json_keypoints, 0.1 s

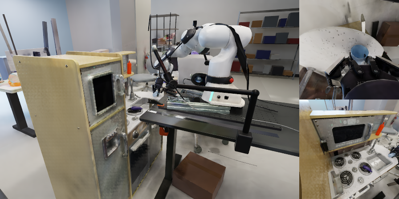R 553 -378 15, 8 40 -91, -98 19 0, 44. Camera -58 940 523, 43 -83 -36, -89 -46 -1
{"arm": {"points": [543.3, -426.4, 124.1, 584.4, -384.1, 14.8, 521.5, -371.9, 14.7]}}

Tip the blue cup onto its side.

{"arm": {"points": [542.4, -426.4, 125.6, 563.8, -380.8, 15.9, 540.0, -376.2, 15.9]}}
